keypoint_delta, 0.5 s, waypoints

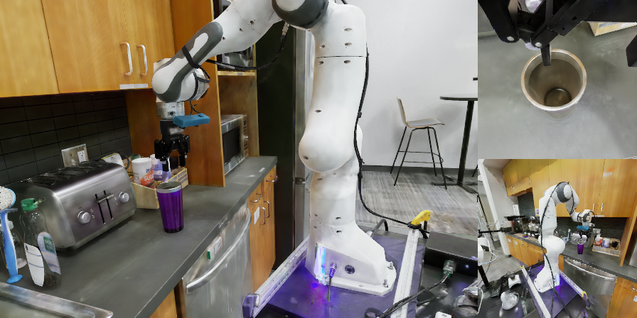R -229 269 961, -3 100 -4, 51 5 86, 76. Camera 474, -1 25 97, 100 5 0

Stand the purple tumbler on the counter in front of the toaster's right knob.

R504476501496500489507501507
